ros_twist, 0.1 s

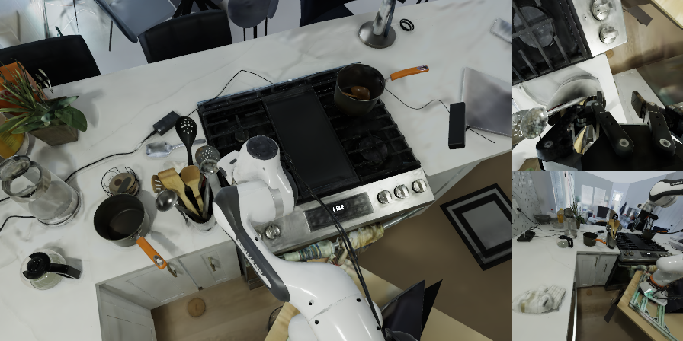R 394 -118 264, 17 13 -98, -51 86 2, 44. Camera 138 176 1236, 25 -39 -89, -85 -53 0

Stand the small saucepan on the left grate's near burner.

twist: {linear: {x: 0.142, y: 0.208, z: 0.003}, angular: {x: -0.09, y: 0.20, z: -0.11}}
gripper: {position: 0.044}
